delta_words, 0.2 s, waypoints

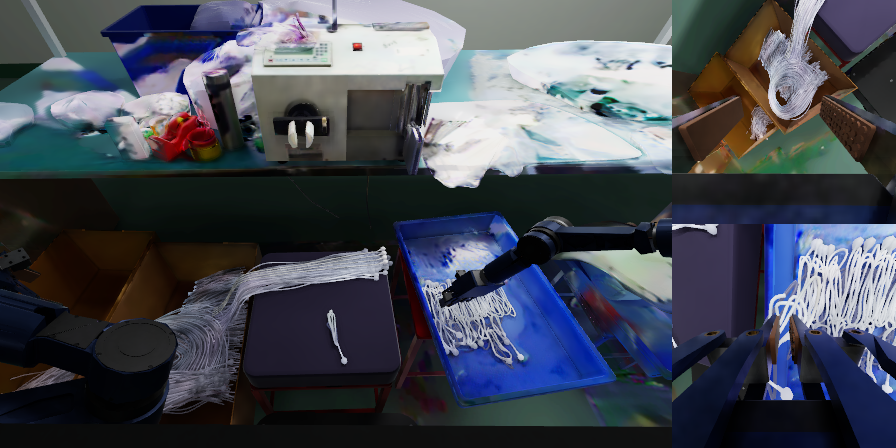R 304 793 448, -25 95 18, 96 21 19, 10. L -525 505 305, 0 95 30, 74 20 -64, 75. Base. Camera 651, 0 73 69, 100 0 0

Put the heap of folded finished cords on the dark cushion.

R left 73 down 21 near 1 ccw 1 tipleft 1 close 10 L right 0 tipaway 0 B500500500
